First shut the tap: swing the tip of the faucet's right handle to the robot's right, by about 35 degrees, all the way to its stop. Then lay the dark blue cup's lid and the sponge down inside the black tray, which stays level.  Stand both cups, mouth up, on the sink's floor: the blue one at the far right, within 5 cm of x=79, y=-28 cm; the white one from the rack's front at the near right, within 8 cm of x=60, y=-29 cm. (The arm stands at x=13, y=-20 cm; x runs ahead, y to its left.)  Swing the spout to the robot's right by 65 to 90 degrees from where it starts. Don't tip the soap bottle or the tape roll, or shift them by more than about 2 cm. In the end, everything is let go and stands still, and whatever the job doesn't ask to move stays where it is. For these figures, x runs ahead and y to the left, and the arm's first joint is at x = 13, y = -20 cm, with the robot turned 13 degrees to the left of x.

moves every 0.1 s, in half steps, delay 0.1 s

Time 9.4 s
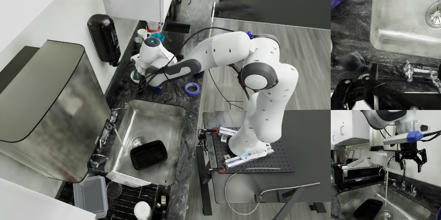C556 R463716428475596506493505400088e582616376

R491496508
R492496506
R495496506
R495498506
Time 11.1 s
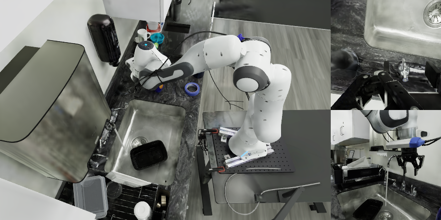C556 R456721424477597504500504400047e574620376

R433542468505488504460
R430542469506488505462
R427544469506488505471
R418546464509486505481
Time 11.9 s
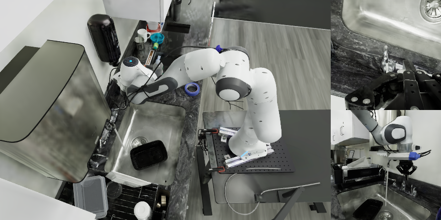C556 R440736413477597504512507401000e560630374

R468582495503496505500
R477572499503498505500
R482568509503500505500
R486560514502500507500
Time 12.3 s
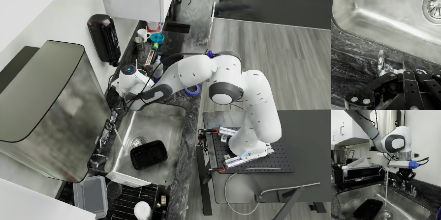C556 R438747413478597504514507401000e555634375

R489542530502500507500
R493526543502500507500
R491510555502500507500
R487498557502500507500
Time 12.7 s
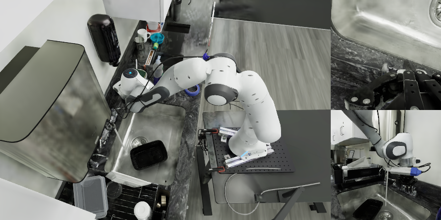C556 R439752418478597504514508401000e553637377

R487498544502500507500
R484500539
R485502531
R483504527
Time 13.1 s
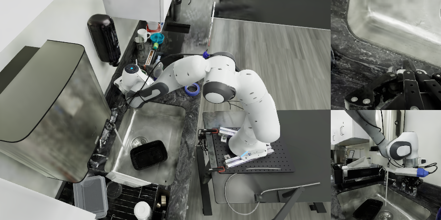C556 R438752425476597505513508401000e552639379

R483504524
R482504522
R483502517
R483502514
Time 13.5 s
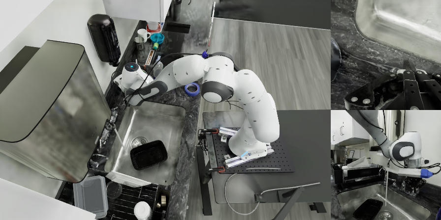C556 R437752428475597506513509401000e551640381

R483502514
R483502514
R484502510
R488500505
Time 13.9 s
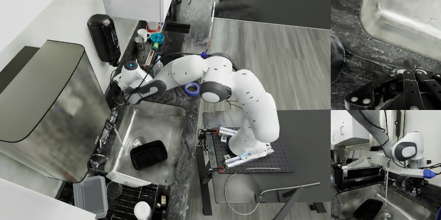C556 R436752431475597506513509401000e550642382

R489500501
R491500498
R491500498
R493500496
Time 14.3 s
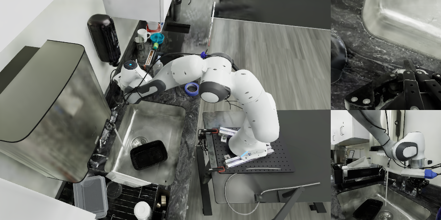C556 R435752431475597506513509401000e550642383

R493500496
R494500498
R496500499
hold
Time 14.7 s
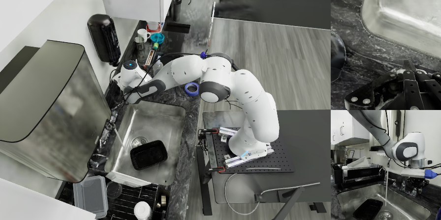C556 R435752431475597505513509401000e550642383

hold
R511496483
R525492469
R543476460499506502500
R562460453497514503500
R579442451495522503500
R590426460493530505500
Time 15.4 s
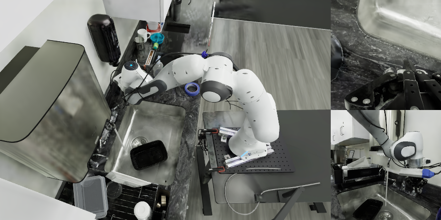C556 R437750427474596505511508401000e553639381

R581438505496524505500
R571458546497518503500
R557478557499512502500
R545500565497522500540
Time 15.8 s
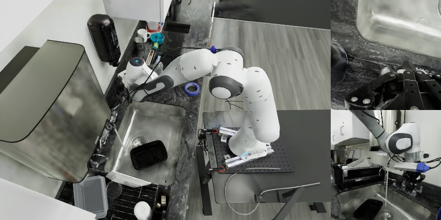C556 R443742430473596505502506400000e558632380

R536512563494530501540
R530518555493542502540
R525524552490550502540
R518526551494556501540
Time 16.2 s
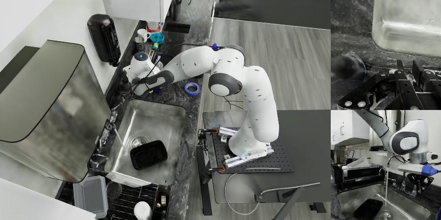C556 R447744438473596505487502401029e558633383

R512524554498558499540
R509518559503560500537
R505514561506560499528
R505508563506560499520
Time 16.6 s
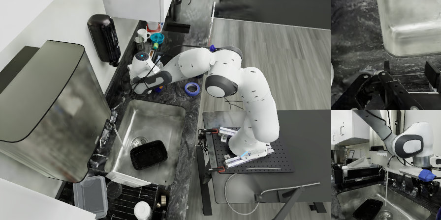C556 R449748446476597510461499408065e556636383

R505504566507560501511
R507500570507558501500
R509498572508558499500
R509494572508560499500
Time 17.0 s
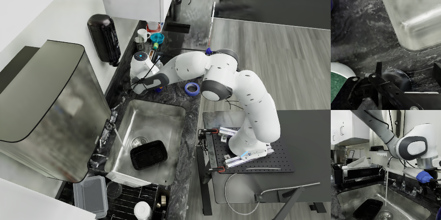C556 R449749455478596517438500422076e552639382

R510494570508560499500
R510492570507560501500
R511490571507558501500
R511488571507560501500
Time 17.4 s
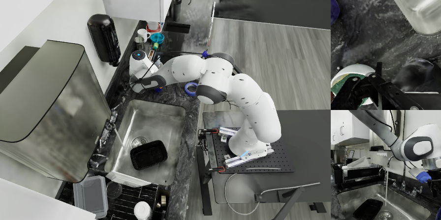C556 R449749464482595524419500442076e549644381

R513486573507560501500
R510486573507560504500
R509486572509560505500
R509486572506558508500
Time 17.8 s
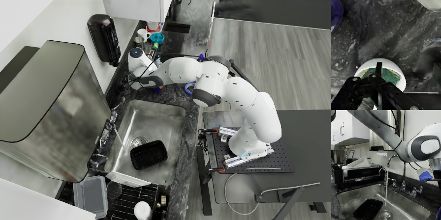C556 R450748474487594530406498466076e546649382

R507486570504558508500
R507484570500558513500
R506484572497556513500
R506486556498542512500
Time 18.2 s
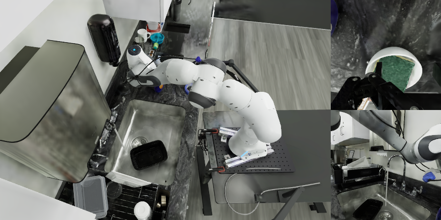C556 R451747483490594533401493491076e543654385

R507486552498538509500
R504488545498536509500
R504488539498534509500
R504488537499530507500
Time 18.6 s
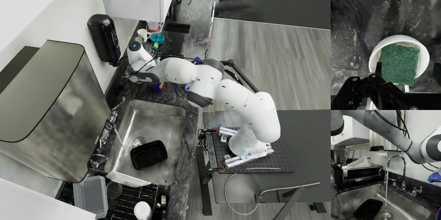C556 R451747490490594533401488506076e542658389

R506492531501526506500
R507496526500522503500
R507500524500520503500
R505502522500520503500
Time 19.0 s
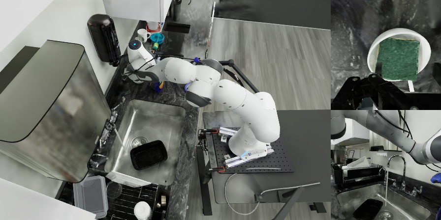C556 R451748493491594533402485514076e542661391

R506500521500518503500
R506496518500514503500
R507492514500512500500
R507488511500510500500
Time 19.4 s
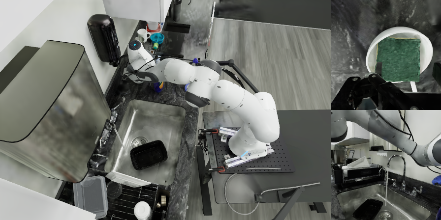C556 R451750494491594534403484518076e541663392

R508486509500508500500
R509486508500508500500
R509486508500508500500
R509488505501506498500
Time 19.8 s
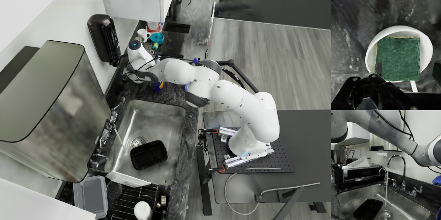C556 R451749495491594534403484520076e541663392

R506490502
R503494500
hold
hold
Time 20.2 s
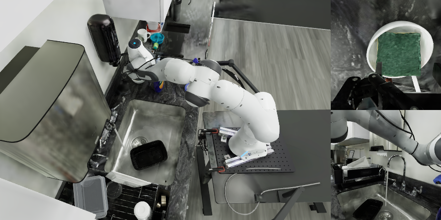C556 R451748496492594534404484522076e542663392

hold
hold
hold
R504502501
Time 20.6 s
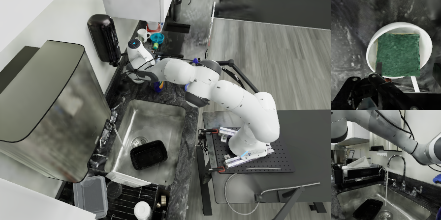C556 R451748495492594534404484522076e541663392

R504502501
R504502501
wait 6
R503514505500498497500
R507530511498496493500
R507542516498494493500
R506548521498494493500
R499538520497492495500
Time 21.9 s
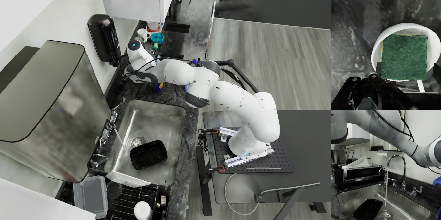C556 R454752496495594534403487522076e541665393

R492532519497492497500
R486526517497494500500
R486524514497494500500
R485518511497494500500
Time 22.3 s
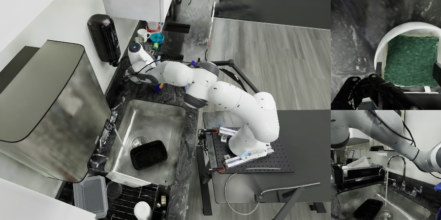C556 R455756498497594534403489521076e540668394

R484518510496494502500
R487526510496496502500
R487530510496496502500
R488530511
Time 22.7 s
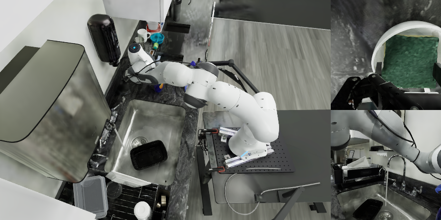C556 R454758499497594534403489520076e540670395

R490526510
R488518508
R488514505
R488508505
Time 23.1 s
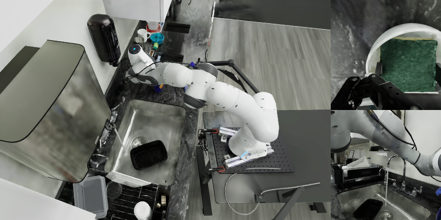C556 R454760499497594534403489520076e540671396

R488506505
R488506505496496502460
R488506505496496502460
R492504504497496500460
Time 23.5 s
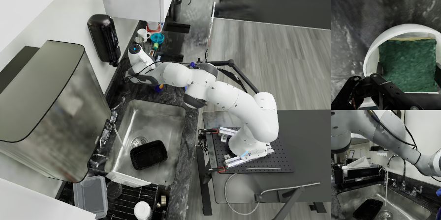C556 R453760500496594533403489520065e541672397

R496502502500498500460
R498502499500498500460
R498502496500500500460
R501502496
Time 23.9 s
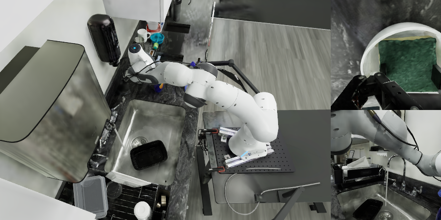C556 R452760501495594533402488519065e541673399

R501502496
R501502496
R501502496
R501502496
R501502496
R501502496
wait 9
R505474491
R505448481
R507422469500490497490
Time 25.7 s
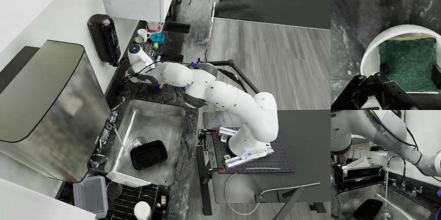C556 R452760499496594533402489519065e541672397

R506398464501478493490
R510398454502464488490
R515408447501454483490
R518432437502448478490
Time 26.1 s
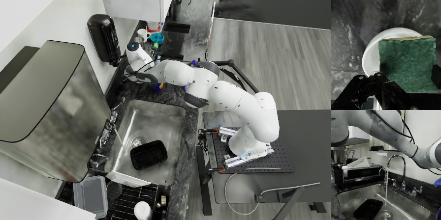C556 R451749493494594533401491507065e541664392

R520450431502444478490
R518466424503442477490
R514476423504442480490
R511482424504442483490
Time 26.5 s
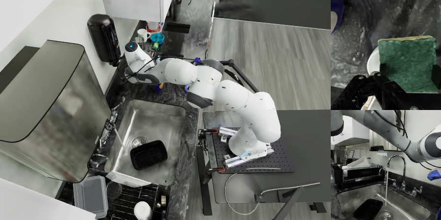C556 R452746482497595532402503482065e543656385

R510486425506440484490
R510488428506440484490
R510488428506440484490
R510490428506440484490
